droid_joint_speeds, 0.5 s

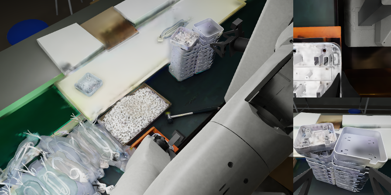R joints 45 -3 -3 133 -4 -19 1, 361 -241 240, 94 1 -35, 1 -100 0, 89. L joints 8 74 -70 -119 3 28 26, 204 245 39, 0 -32 -95, -100 2 0, 2. Camera -11 562 980, 41 -40 -82, -70 -71 0

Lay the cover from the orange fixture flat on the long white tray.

[0.00, 0.00, 0.00, 0.00, 0.00, 0.00, 0.00, 0.01, 0.22, -0.09, 0.13, -0.05, 0.04, 0.17, 0.31, 1.00]
